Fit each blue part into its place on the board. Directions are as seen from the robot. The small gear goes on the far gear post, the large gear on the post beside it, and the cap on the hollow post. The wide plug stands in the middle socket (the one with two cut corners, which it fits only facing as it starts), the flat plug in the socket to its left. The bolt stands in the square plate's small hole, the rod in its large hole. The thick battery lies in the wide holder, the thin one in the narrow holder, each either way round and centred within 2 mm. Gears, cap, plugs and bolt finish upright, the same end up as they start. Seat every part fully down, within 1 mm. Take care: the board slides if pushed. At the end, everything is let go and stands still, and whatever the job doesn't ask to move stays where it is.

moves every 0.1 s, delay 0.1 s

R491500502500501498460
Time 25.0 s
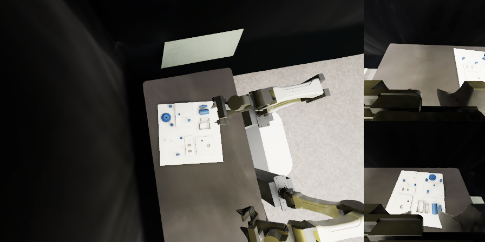C581 R539712290426566487483500598074 L567710168427567487480498598073

R482499504500502495460
R473504506501503492472
R472518508502503488493
R478532511502504483510
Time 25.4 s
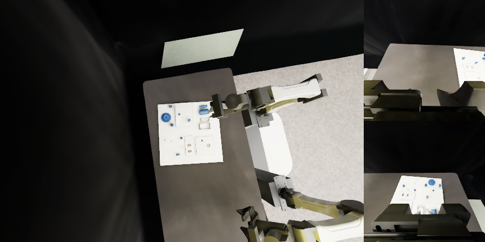C581 R530706290424563488485500599035 L567710168427567487480498598073

R482537511502503481500
R482535511502503482500
R482534510501503483500
R484535509501502483500
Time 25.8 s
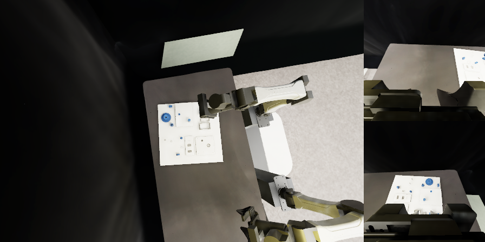C581 R522711292430571492488500599031 L567710168427567487480498598073

R484537509501502482500
R484538509501502482500
R485539509501502482500
R487541509501502483500
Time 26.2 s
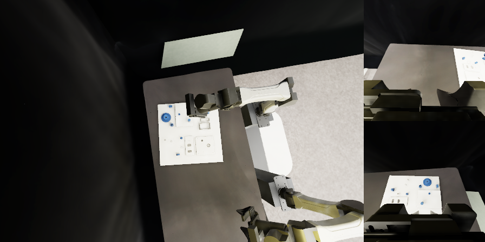C581 R513717295436576495491500600031 L567710168427567487480498598073

R488541509501502483500
R487542510501502484500
R486543510501502484500
R484545511500502486500
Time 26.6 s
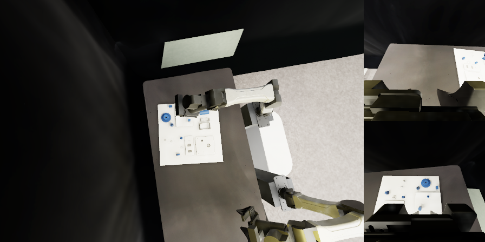C581 R504724296442582497494500600031 L567710168427567487480498598073

R482547511500502487500
R482551510500501489500
R483552509500501490500
R488548507500500491500
